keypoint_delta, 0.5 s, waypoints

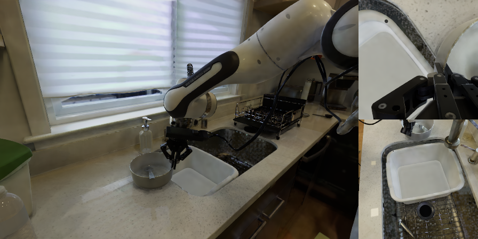R -16 414 597, -14 98 -15, -98 -16 -9, 6. Camera 473, 1 34 94, 100 -2 0

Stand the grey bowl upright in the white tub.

R497465503496500499507502500
